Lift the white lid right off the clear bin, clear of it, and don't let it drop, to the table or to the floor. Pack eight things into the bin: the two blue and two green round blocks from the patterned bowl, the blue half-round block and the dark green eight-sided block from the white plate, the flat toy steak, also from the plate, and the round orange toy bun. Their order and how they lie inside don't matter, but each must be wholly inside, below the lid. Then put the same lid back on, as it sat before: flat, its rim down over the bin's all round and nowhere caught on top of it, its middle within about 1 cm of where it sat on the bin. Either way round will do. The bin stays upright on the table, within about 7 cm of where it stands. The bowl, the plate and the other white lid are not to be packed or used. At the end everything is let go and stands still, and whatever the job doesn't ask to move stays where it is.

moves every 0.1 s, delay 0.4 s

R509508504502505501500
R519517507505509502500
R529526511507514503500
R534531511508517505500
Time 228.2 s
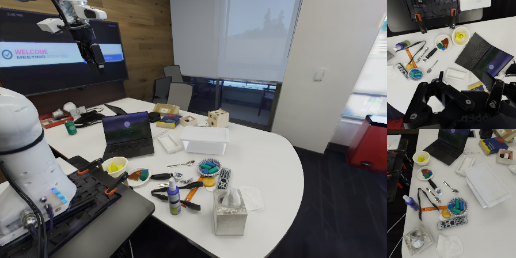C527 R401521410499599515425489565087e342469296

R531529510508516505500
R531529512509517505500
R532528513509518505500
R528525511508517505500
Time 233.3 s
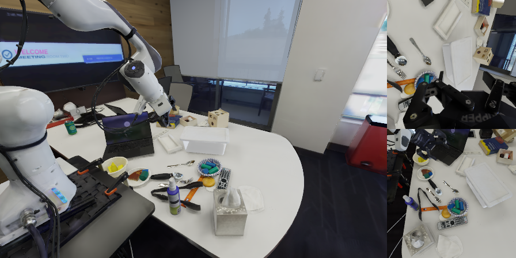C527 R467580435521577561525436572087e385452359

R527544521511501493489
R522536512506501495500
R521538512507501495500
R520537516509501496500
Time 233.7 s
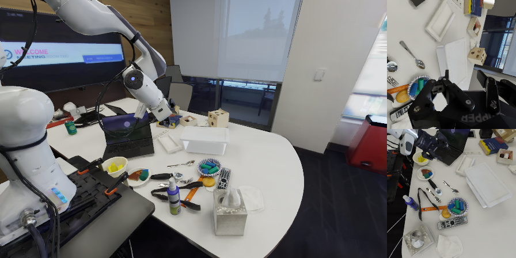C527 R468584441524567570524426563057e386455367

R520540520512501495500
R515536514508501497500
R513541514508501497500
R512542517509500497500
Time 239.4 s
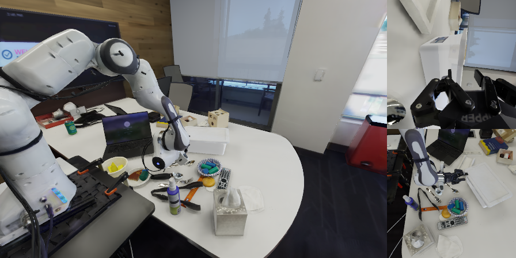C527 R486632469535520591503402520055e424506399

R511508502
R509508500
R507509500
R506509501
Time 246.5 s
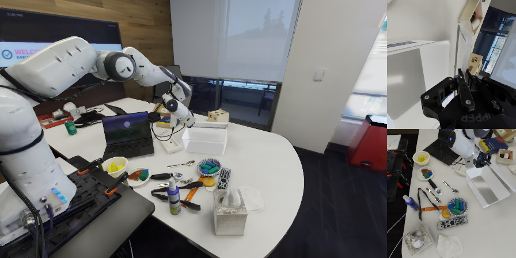C527 R494622512531562572507423563011e415513408

R506512504502503501490
R506510504502503501490
R506510504502503501490
R505508503502503501490
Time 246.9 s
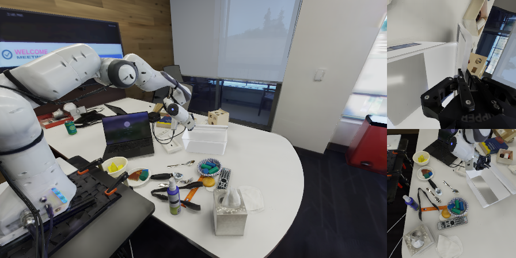C527 R494627513531562572507423563011e415519409

R505509503502503501490
R505510502502503501490
R505508502502503501490
R505506502502503501490
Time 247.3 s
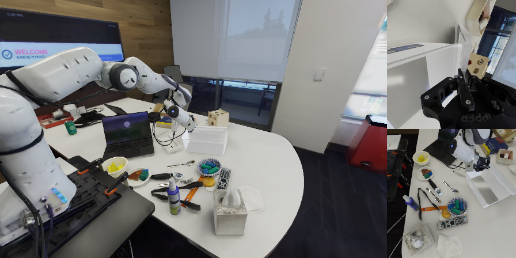C527 R495630513531562572507423563011e415522410

R505504502502503501490
R505503502502503501490
R504503501
R503503500
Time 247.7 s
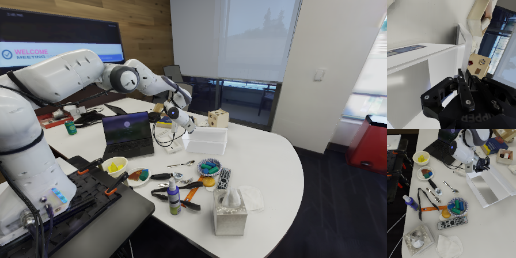C527 R495632513532562572507423563010e415524410

R501502500
hold
hold
hold
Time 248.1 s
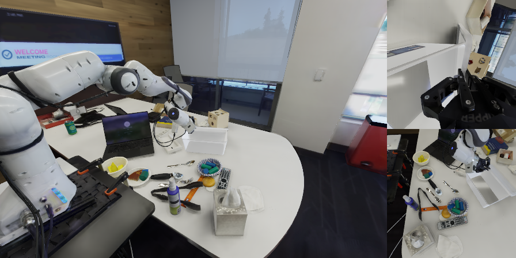C527 R496632514533561572509422561010e416525410

hold
R500500499499500500535
R500500499499500500535
R499500499500500500534
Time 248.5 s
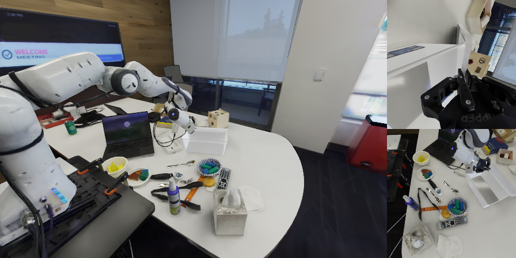C527 R496633514533561572510421561010e416526410

R499500500500499500526
R499500500500499500517
R499500500500499500509
hold
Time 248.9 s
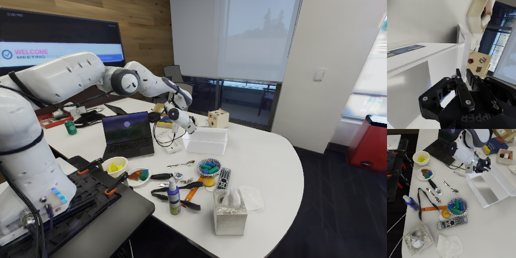C527 R496633514533561572510422562024e416526410

hold
hold
hold
hold
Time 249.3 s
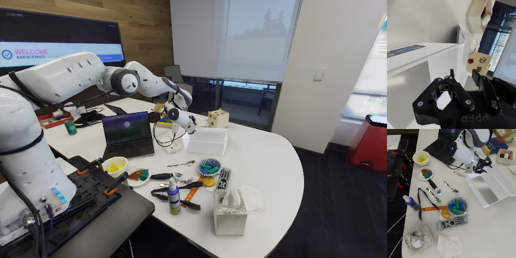C527 R496633514533561572510422562045e416526410

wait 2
R495490492
R491481484
R484471473499497500500
R479461464497495499500
R474459458494490498500
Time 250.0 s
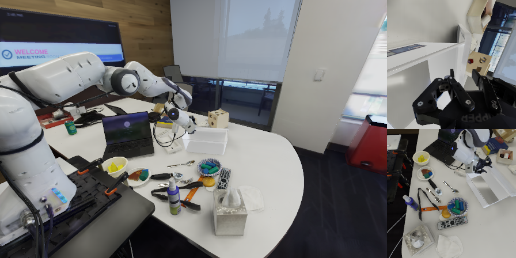C527 R496633514533561572509422562045e416524410

R468460455492485497500
R471470463494487498500
R466476462494487498500
R463481461494486498500
